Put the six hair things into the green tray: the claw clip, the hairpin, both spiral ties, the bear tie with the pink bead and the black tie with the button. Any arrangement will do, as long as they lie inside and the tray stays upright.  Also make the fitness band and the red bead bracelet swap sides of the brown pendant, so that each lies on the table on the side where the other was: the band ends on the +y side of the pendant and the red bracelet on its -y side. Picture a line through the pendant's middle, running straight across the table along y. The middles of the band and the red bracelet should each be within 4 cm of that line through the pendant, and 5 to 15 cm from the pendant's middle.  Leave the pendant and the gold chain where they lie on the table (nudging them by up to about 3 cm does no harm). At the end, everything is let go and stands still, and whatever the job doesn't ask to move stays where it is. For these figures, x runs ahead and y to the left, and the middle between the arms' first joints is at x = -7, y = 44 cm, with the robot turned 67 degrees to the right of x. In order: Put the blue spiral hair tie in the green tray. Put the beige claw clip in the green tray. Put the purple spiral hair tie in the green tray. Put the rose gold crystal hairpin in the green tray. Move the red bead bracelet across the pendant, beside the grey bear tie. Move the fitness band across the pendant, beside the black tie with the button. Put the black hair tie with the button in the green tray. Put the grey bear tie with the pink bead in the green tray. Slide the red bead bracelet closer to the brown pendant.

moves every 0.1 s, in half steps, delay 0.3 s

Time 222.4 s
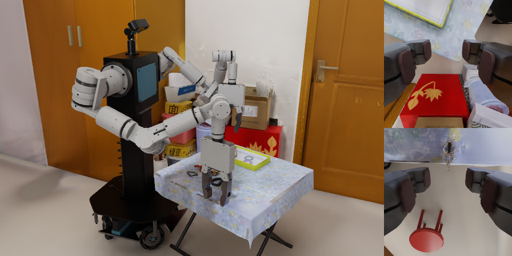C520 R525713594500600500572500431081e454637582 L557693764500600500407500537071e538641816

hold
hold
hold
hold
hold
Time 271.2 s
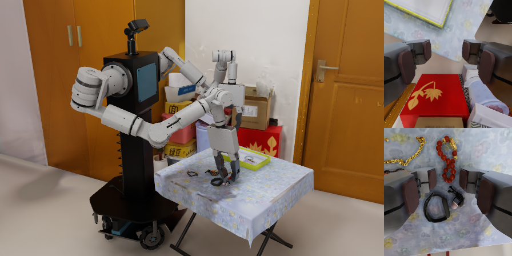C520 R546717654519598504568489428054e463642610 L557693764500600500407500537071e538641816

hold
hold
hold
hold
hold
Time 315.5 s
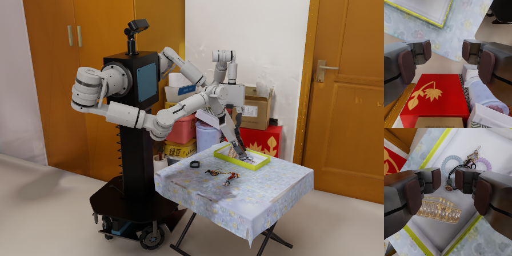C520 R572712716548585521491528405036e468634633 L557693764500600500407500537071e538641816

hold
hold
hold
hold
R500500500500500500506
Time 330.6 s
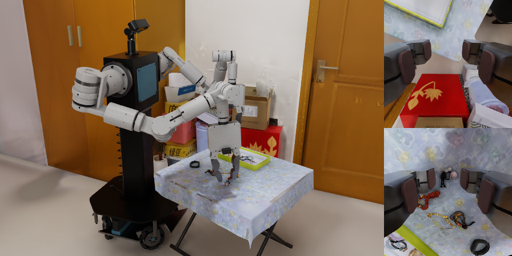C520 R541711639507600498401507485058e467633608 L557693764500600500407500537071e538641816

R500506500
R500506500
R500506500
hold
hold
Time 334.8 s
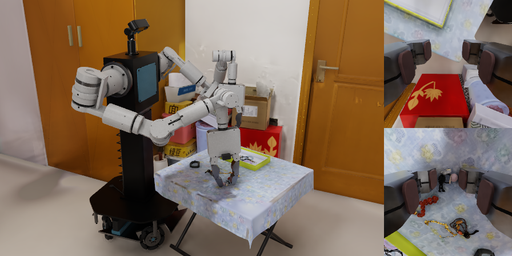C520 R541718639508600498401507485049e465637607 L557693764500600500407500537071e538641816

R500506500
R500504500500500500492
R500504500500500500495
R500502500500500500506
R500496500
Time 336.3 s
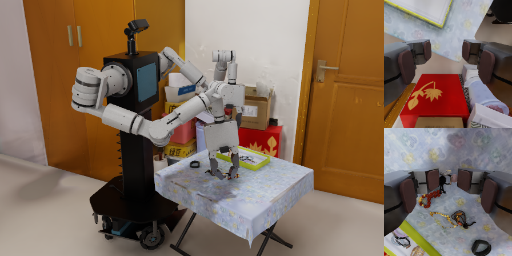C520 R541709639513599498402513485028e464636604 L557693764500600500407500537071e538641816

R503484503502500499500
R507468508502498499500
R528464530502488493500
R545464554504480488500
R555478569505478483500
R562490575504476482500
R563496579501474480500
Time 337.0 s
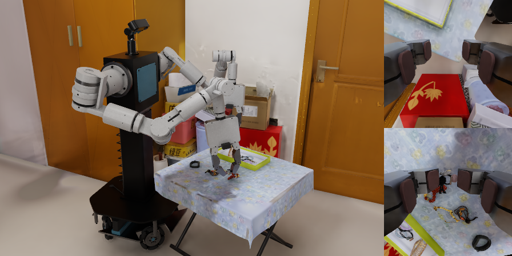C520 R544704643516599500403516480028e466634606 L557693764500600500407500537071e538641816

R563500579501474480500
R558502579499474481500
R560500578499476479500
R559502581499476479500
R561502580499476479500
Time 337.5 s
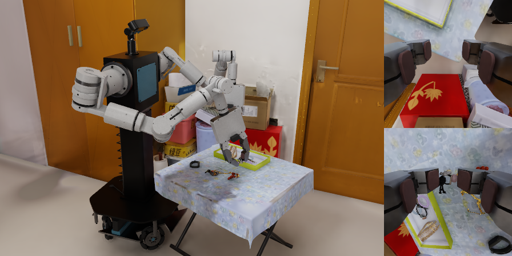C520 R562700664533594509416534459028e467634612 L557693764500600500407500537071e538641816

R561500580497476480500
R560502578495476481500
R561504580496478478500
R559506581496478476500
R551518569495480481500e499500522
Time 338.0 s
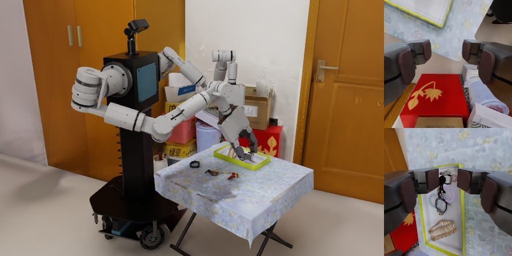C520 R579700686549586516436548440028e467637620 L557693764500600500407500537071e538641816

R545530558495484485500e501496519
R528536535496490489500
R514538520498496494500
R506530511
R501522502
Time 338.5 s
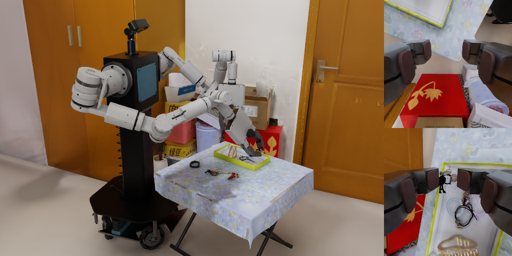C520 R594705704560576523457555429028e467638627 L557693764500600500407500537071e538641816

R500510500500500500516e502492489
R500502500500500500516e505488485
R501500496497500499515
R501498497500500500517
hold
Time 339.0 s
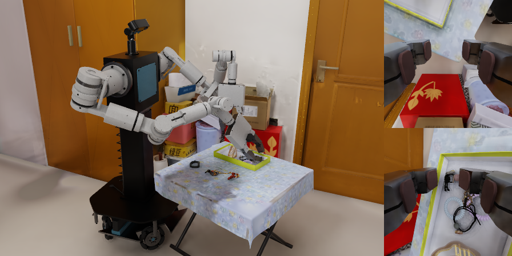C520 R594711706561576523459555428039e466639628 L557693764500600500407500537071e538641816

hold
hold
hold
hold
hold
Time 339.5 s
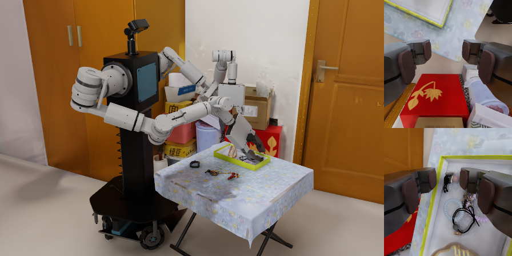C520 R595711706561576523459555427053e466638628 L557693764500600500407500537071e538641816

hold
hold
hold
hold
hold
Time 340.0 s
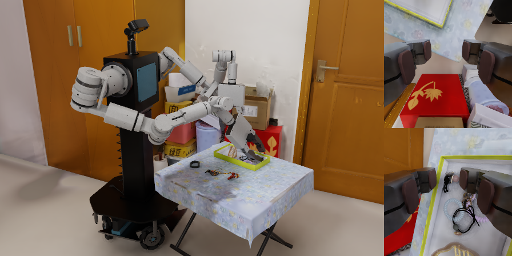C520 R595711706561576523459555427054e466638628 L557693764500600500407500537071e538641816

hold
hold
hold
hold
hold
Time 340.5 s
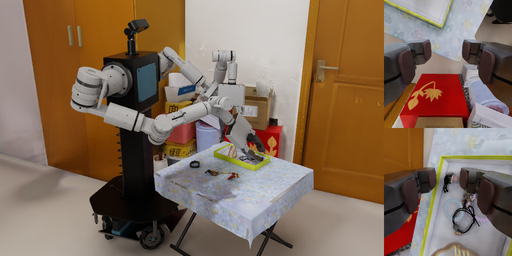C520 R595711706561576523459555427055e466638628 L557693764500600500407500537071e538641816

hold
hold
hold
hold
hold
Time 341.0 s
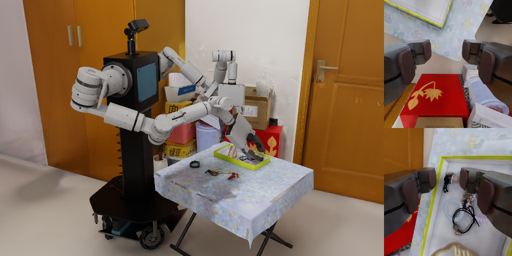C520 R595711706561576523459555427055e466638628 L557693764500600500407500537071e538641816

hold
hold
hold
hold
hold
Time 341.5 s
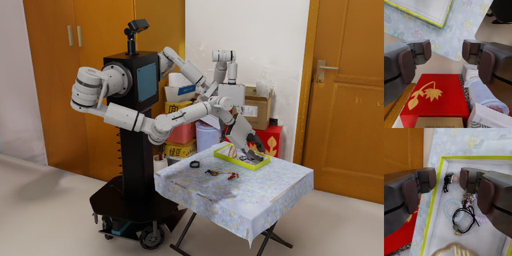C520 R595711706561576523459555427055e466638628 L557693764500600500407500537071e538641816

hold
hold
hold
hold
hold
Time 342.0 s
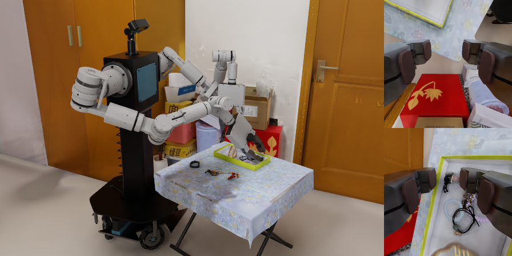C520 R595711706561576523459555427055e466638628 L557693764500600500407500537071e538641816

hold
hold
hold
hold
hold
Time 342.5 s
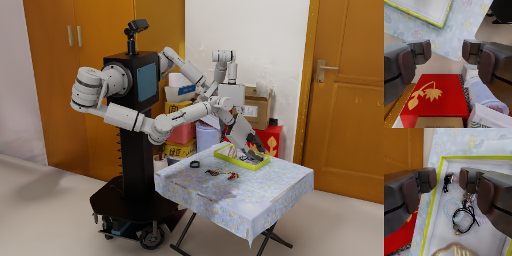C520 R595711706561576523459555427055e466638628 L557693764500600500407500537071e538641816

hold
hold
hold
hold
hold
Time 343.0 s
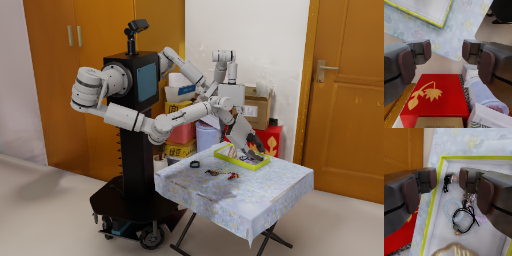C520 R595711706561576523459555427054e466638628 L557693764500600500407500537071e538641816

hold
hold
hold
hold
hold
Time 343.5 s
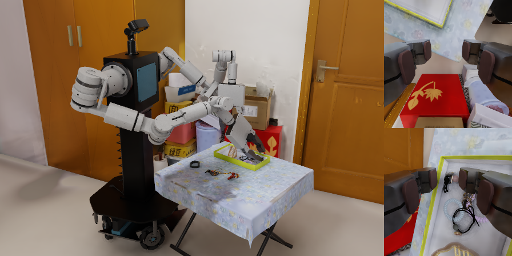C520 R595711706561576523459555427054e466638628 L557693764500600500407500537071e538641816

hold
hold
hold
hold
hold
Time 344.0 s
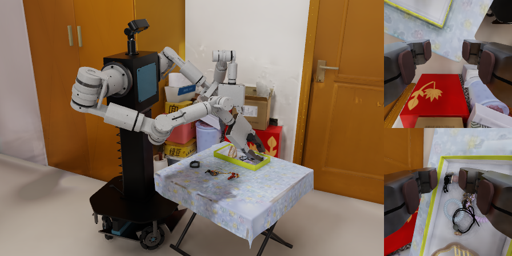C520 R595711706561576523459555427053e466638628 L557693764500600500407500537071e538641816

hold
hold
hold
hold
hold
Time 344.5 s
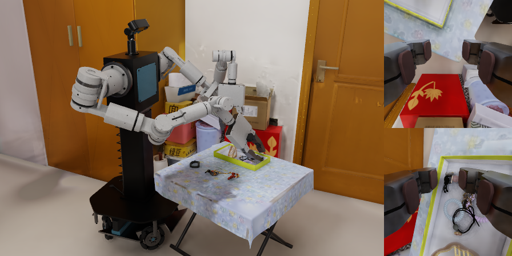C520 R595711706561576523459555427052e466638628 L557693764500600500407500537071e538641816

hold
hold
hold
R497484497497498499500
R494468494496496499500
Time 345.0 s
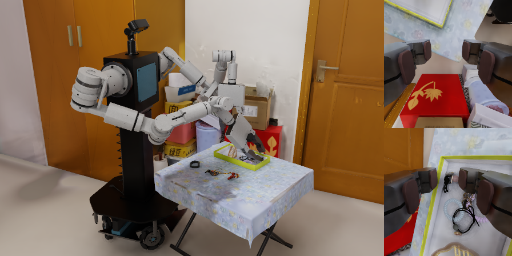C520 R595711706561576523459555427052e466638627 L557693764500600500407500537071e538641816

R482462479486486503500
R470462464478476504500
R475476467482480504500
R480488475488484502500
R483492476488486502500
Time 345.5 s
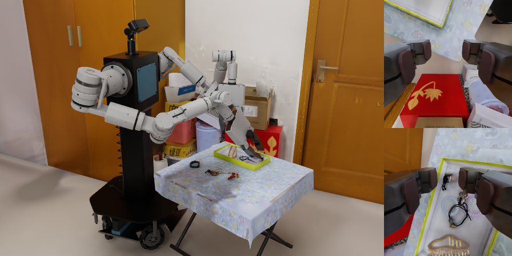C520 R591705702558578522465548420051e468635625 L557693764500600500407500537071e538641816

R482494475488486502500
R483496476488486502500
R482500475489486504500e499500498
R481498477489486504500e500502500
R479498482491486503500
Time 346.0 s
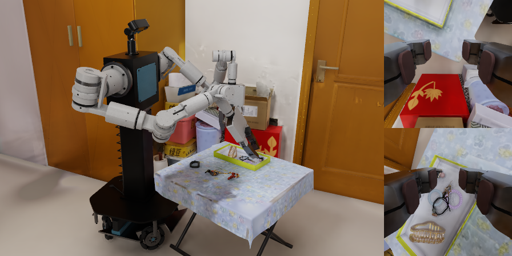C520 R585702696553582520477537410052e469631620 L557693764500600500407500537071e538641816

R482496479488484502500
R483500476488484502500
R483500476491484503500
R481500477489486504500
R481498477489486504500e501502502
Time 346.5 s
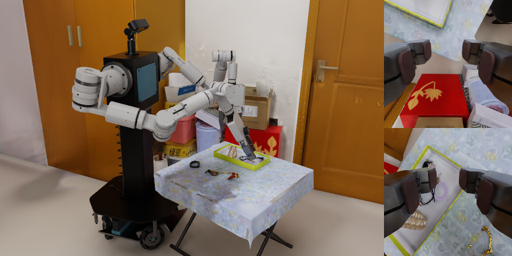C520 R580702689547586518490526404053e469630618 L557693764500600500407500537071e538641816

R482498479491484503500
R482498479491484503500
R482498479491484503500
R482500479491484503500
R482500479491484503500
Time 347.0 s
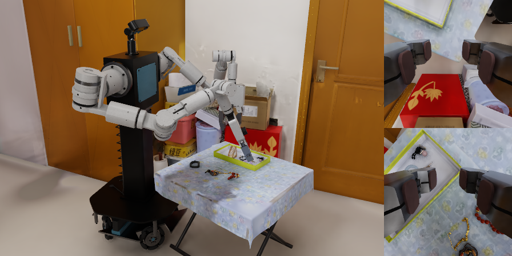C520 R574702683541590516504515401053e469629617 L557693764500600500407500537071e538641816

R482500479491484505500
R482498479491484505500
R481498482492484503500
R481500482492484503500
R481500477491484505500
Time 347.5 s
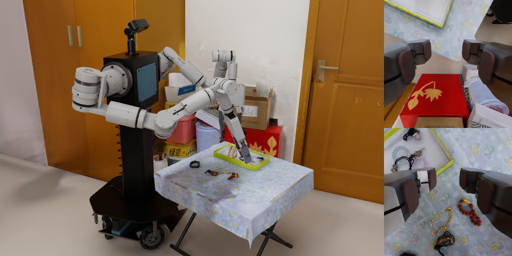C520 R569702677535593513520507402054e469630618 L557693764500600500407500537071e538641816

R482498479491484505500
R481500482493484505500
R480500480493484505500
R482500479493484505500
R482500481493482505500
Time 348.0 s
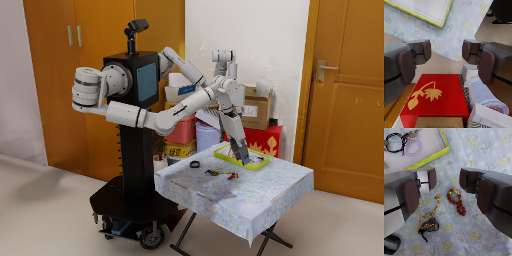C520 R564702671529595511535500406055e469631619 L557693764500600500407500537071e538641816

R481500482493482505500
R481502482493484505500
R482504479493484505500
R482502479493482505500
R480506480493482505500
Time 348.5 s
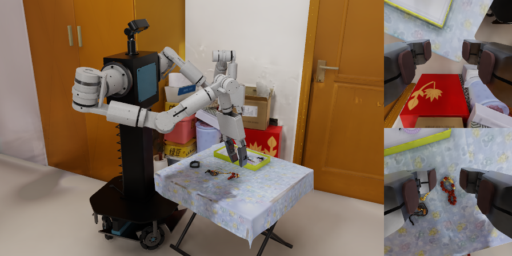C520 R558702665523597508550495414055e469632621 L557693764500600500407500537071e538641816

R481512482496484506500
R482514479494484506500
R480514475493482505500
R483526483495486504500e496502476
R488540485497490503500e494502472
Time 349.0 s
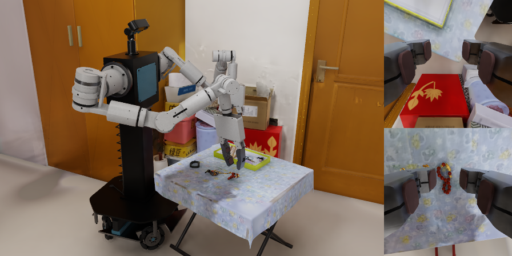C520 R553704659518598506565493424055e469632621 L557693764500600500407500537071e538641816

R491526488497494503500
R496508495
hold
hold
hold
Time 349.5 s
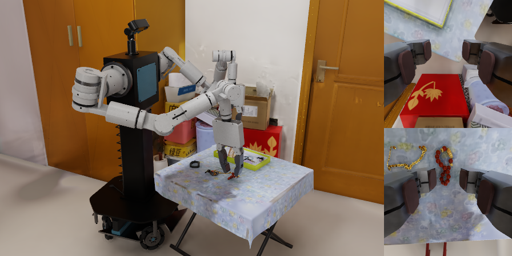C520 R550710654514599503572493431055e469633618 L557693764500600500407500537071e538641816

hold
hold
hold
hold
hold
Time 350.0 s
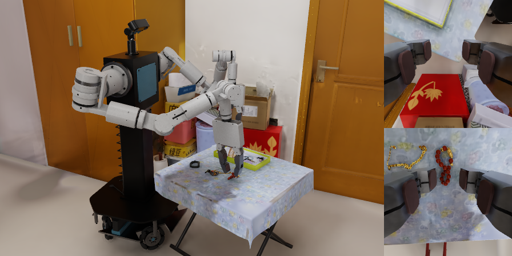C520 R550710654513599503572493431055e469633618 L557693764500600500407500537071e538641816

hold
hold
hold
hold
hold
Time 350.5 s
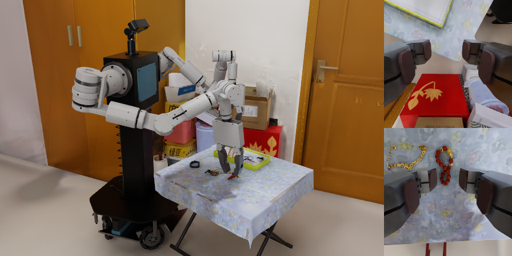C520 R550710654514599503572493431054e469633618 L557693764500600500407500537071e538641816

hold
hold
hold
hold
hold
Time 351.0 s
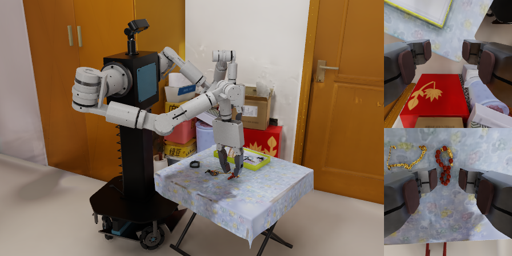C520 R550710654514599503572493431053e469633618 L557693764500600500407500537071e538641816

hold
hold
hold
hold
hold
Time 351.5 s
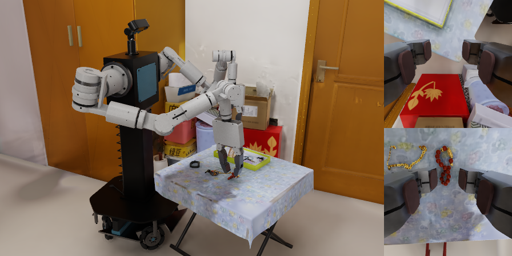C520 R550710654514599503572493431052e469633618 L557693764500600500407500537071e538641816

hold
hold
hold
hold
hold
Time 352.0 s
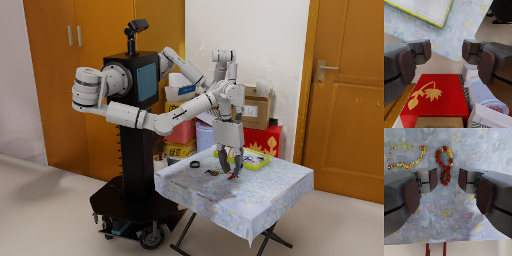C520 R550710654514599503572493431052e469633618 L557693764500600500407500537071e538641816

R501506504
R503512508
R502510506
R501510502e499492481
R500510500e500492477
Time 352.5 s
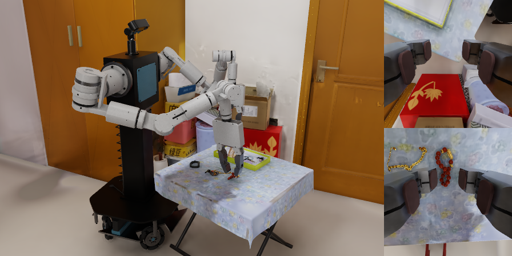C520 R550711655514599504572492431051e469633618 L557693764500600500407500537071e538641816

R497512492
R499508498
R498508501
R499508498
R499508498
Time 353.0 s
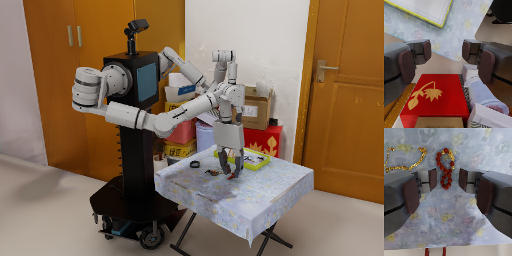C520 R550713656514599503572492431052e469632616 L557693764500600500407500537071e538641816

R500506500
R500506500e498498490
R500504500e500496487
R499504498
R499504498
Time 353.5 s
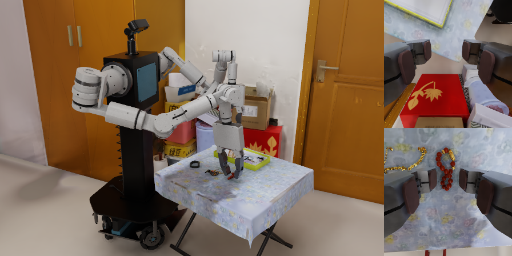C520 R550715656514599504572492431053e468633616 L557693764500600500407500537071e538641816

R500504500
R500506500
R500504500
R500504500
R500504500
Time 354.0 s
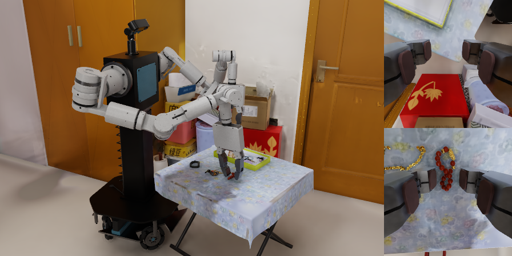C520 R550716656514599503572492431053e468632615 L557693764500600500407500537071e538641816

R498504501
R500506500
R500506500
hold
R500504500
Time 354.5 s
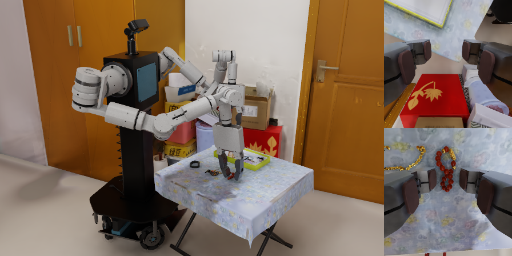C520 R550717656514599504572492431054e468633615 L557693764500600500407500537071e538641816

hold
hold
hold
hold
hold
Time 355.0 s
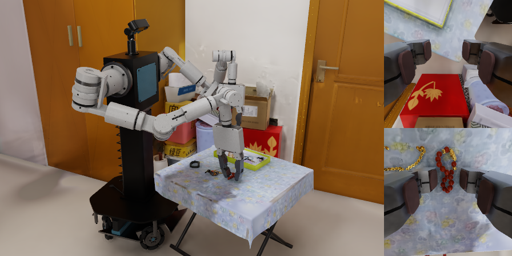C520 R550718656514599504572492431054e468633615 L557693764500600500407500537071e538641816

hold
R499502498502502499490
R500502500502502499490
R500502500500500500492
R498502501500500500493
R498504501500500500492
R500506500500500500492
hold
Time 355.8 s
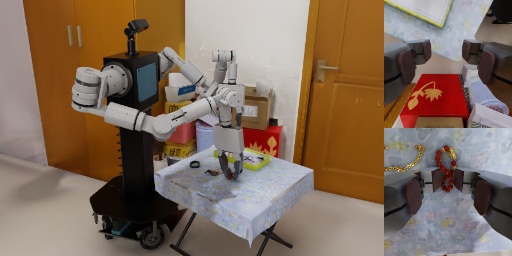C520 R550718656514599504572493431034e468634615 L557693764500600500407500537071e538641816

R500502500500500500491
R500504500500500500493
R500506500
hold
hold
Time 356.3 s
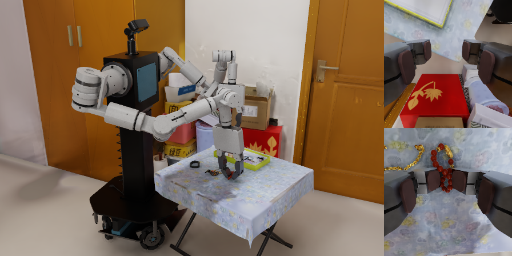C520 R550719656514599504572493431015e467634615 L557693764500600500407500537071e538641816

hold
hold
hold
hold
R497496499
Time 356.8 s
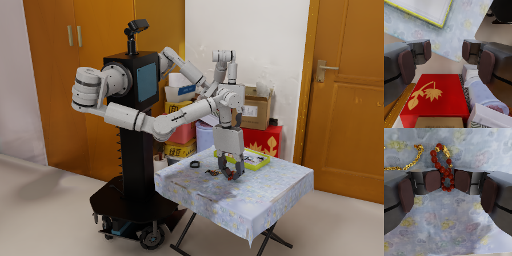C520 R550719656514599504572493431015e467635614 L557693764500600500407500537071e538641816

R497492497
R485494488
R475494479
R475498477
R475502479
R483504487
R489506493
R495500498500500500517
